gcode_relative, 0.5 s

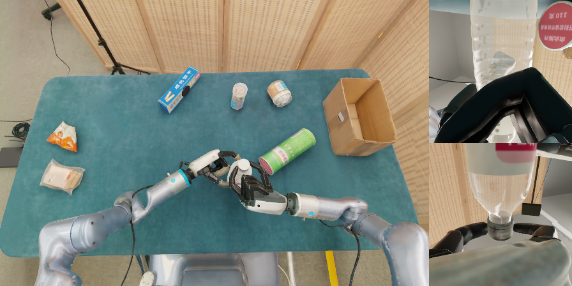R 390 -81 221, 93 36 10, -37 93 0, 30, tips 2 97 115, -10 124 141, -18 81 92, -32 81 77, -46 84 65. L 398 -68 108, -42 -91 6, 91 -42 1, 58, tips 7 86 128, 23 137 148, 26 73 91, 37 79 72, 53 79 64. Camera 221 -15 798, 37 2 -93, 1 -100 -1

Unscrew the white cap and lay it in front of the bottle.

T1 G91 G1 X-0.6 Y-0.1 Z26.4 A0.2 B-0.2 C-0.4 S0.0
T2 G91 G1 X-0.1 Y-0.2 Z0.4 A0.0 B0.2 C-0.1 S14.0
